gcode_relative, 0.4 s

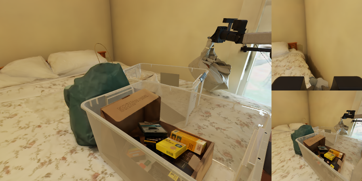R 554 -361 346, 93 -36 6, -36 -93 -1, 11. Camera 107 766 449, 67 -61 -42, -67 -74 0

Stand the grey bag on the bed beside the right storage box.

G91 G1 X3.2 Y-0.3 Z-7.8 A0.1 B1.4 C-0.4 S0.0
